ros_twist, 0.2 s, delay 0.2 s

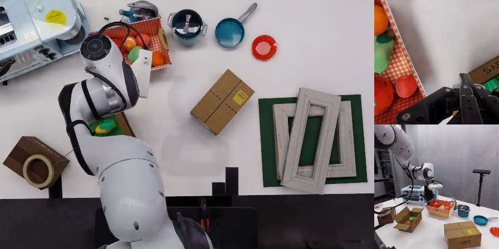R 608 166 169, -11 0 -99, -99 7 11, 0. Camera 441 -23 1165, 6 -2 -100, 0 -100 2

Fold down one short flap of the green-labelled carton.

twist: {linear: {x: 0.024, y: 0.149, z: -0.003}, angular: {x: -0.01, y: 0.05, z: 0.34}}
gripper: {position: 0.000}
